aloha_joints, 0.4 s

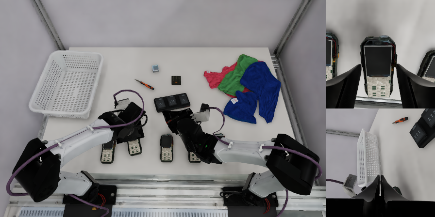R joints 59 83 36 27 39 84, 279 12 164, 91 32 -26, -13 -38 -91, 0. L joints -40 77 46 -39 -18 -51, 222 155 69, 46 2 -89, 23 -97 9, 56. Camera -171 11 964, 50 2 -86, 1 -100 -1
[-0.700, 1.345, 0.812, -0.688, -0.320, -0.895, 0.66, 1.029, 1.449, 0.633, 0.477, 0.673, 1.459, 0.00]

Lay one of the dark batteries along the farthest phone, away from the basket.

[-0.758, 1.401, 0.733, -0.509, -0.312, -0.707, 0.47, 1.017, 1.445, 0.651, 0.448, 0.656, 1.427, 0.00]
